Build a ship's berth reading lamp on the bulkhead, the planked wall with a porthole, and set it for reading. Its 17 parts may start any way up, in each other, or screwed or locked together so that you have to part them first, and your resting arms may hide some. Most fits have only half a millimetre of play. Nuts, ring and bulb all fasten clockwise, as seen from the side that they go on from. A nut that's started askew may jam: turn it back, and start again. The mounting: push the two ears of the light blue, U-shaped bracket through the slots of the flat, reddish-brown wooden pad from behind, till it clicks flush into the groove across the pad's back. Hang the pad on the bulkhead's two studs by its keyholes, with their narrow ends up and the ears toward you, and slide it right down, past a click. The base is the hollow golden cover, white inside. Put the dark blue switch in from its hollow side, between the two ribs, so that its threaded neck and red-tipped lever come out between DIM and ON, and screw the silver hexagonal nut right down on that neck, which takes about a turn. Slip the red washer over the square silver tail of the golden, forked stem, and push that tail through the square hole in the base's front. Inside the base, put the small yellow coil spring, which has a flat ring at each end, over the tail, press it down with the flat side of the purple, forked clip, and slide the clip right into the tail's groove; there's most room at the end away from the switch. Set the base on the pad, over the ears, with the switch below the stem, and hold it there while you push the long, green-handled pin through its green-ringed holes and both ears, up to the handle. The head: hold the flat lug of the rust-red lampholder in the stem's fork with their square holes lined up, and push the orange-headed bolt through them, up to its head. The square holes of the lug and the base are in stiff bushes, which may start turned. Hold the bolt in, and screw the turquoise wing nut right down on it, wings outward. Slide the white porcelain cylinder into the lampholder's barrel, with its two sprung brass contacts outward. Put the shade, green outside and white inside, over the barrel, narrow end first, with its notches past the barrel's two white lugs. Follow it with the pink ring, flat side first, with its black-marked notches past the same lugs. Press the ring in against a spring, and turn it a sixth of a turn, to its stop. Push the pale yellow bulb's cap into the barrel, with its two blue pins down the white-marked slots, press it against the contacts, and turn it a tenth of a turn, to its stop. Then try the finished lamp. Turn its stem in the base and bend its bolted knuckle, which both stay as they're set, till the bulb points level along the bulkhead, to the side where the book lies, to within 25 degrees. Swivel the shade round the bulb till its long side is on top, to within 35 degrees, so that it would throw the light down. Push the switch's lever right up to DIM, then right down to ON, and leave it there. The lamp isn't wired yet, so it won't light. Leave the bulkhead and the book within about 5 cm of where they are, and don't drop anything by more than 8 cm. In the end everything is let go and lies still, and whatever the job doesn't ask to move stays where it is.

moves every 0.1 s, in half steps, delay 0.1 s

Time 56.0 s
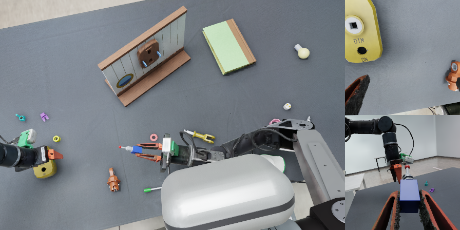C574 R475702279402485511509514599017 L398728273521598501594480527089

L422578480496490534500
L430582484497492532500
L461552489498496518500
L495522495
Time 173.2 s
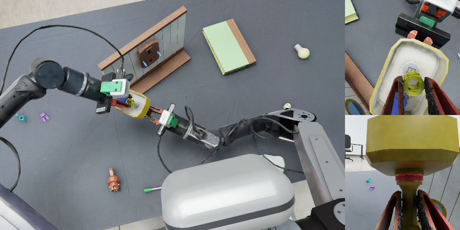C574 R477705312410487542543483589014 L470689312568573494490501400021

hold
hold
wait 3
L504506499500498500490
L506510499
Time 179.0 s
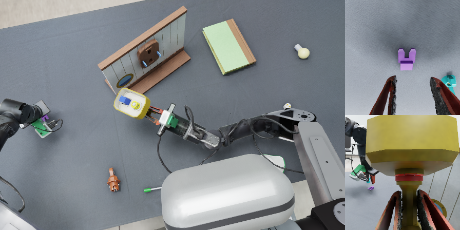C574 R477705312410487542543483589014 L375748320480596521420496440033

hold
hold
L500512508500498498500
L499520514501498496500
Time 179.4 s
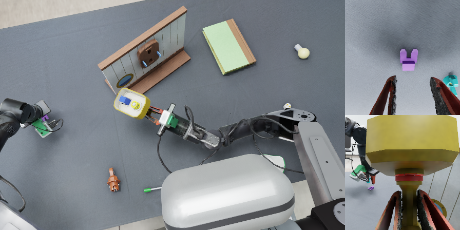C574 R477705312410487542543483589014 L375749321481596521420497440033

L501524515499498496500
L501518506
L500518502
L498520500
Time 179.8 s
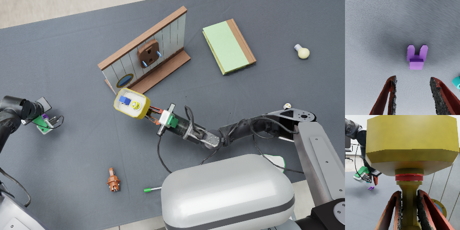C574 R477705312410487542543483589014 L375751324482596521420499440033

L498522500
L498522498
L498520500
L498520500
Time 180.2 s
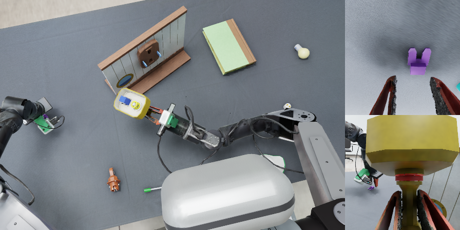C574 R477705312410487542543483589014 L374754324482596521420499440033

L498514498
L501508496
L501506496
L499504496
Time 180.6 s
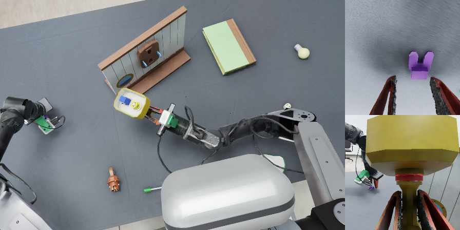C574 R477705312410487542543483589014 L374755324482596521420498440033

L499504496
L499506496
L498504498
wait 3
L497502497
L493500494
L494502492
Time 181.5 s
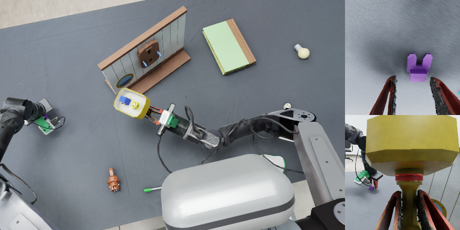C574 R477705312410487542543483589014 L374756324483596521420499440033

L494502492
L495502493
L493500494
L495500497
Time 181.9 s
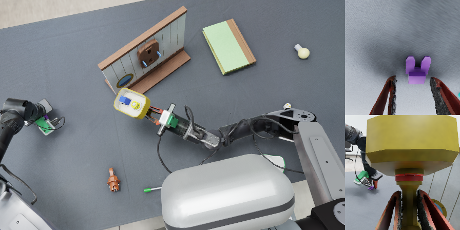C574 R477705312410487542543483589014 L374756323483596521420499440033

L497500497
hold
L497500497
L495500497
L497500497
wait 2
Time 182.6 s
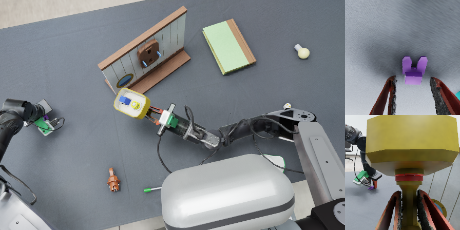C574 R477705312410487542543483589014 L373756323482596521420498439033

hold
L500500500500500500466
L500500500500500500466
L500500500500500500481
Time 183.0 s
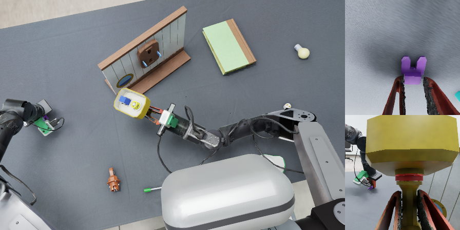C574 R477705312410487542543483589014 L373756323482596521420498439015

L500500500500500500487
L500500500500500500487
L500500500500500500487
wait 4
R505492522511510498490 L499454506502492498490
R512484546521520497490 L496408509502486498490
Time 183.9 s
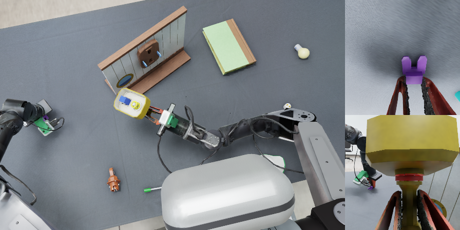C574 R477705313411487543544482588014 L373756322483596520421498439015

R512478556528524496490 L488396524510468494490
R508474553530524496490 L485404540515452489490
R502482527516514500490 L494420536511450486490
R497490505 L498424534511450486490
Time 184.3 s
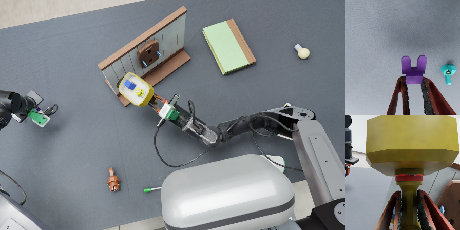C574 R481702323418482554557467575014 L372740325484597520440506421015

R495494495 L508422539512450484490
R497496497 L512424538512450482490
R497496497 L514422536512452482490
R498496498 L517424533510452482490
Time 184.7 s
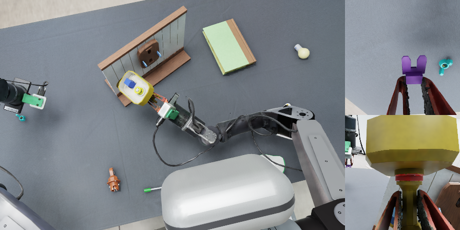C574 R480701324418481554558466574014 L373726331488597522479519404015

R498498500 L522424532509452479490
L526424531509452479490
L530426531509452479490
L534428530509454477490
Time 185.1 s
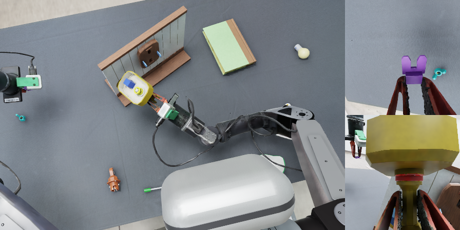C574 R480701323418481554557466574014 L377713335495597524519525405014

L539428527508454475490
L542430524506454475490
L546430525504454474490
L552432524502456474490
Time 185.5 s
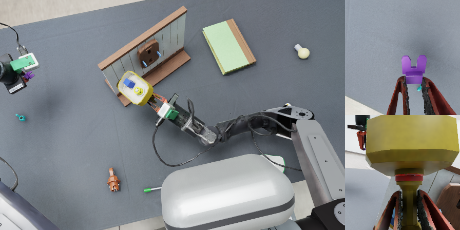C574 R480701324418481554557466574014 L384701339504596527556520420014

L559434522500456473490
L565438521498458473490
L568440517496458472490
L574442517495458470490
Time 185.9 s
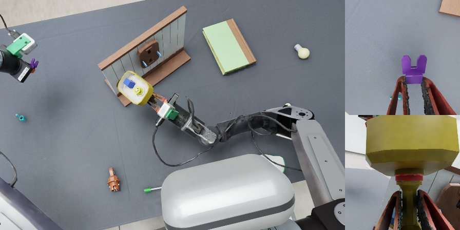C574 R480701324418481554558466574014 L394692341513595528580507441015

L577446511491460469490
L582450508488462471490
L591456504486464472490
L594458501484466472490
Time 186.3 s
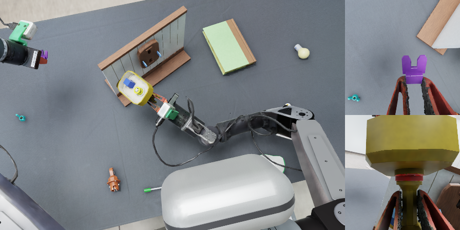C574 R480701324418481554558466574014 L408683343526593527594483471014

L597464496480466471490
L600468492478466470490
L604478485474468471490
L607482479469470473490
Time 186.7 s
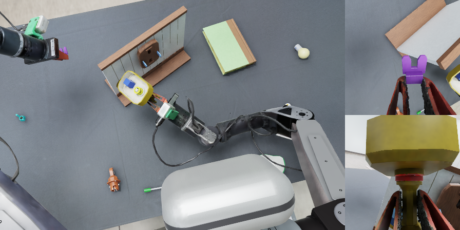C574 R480701324418481554558466574014 L426678341539589522591459503014

L609490471466472476490
L611496464464474477490
L609502455462478479490
L603504452459480480490
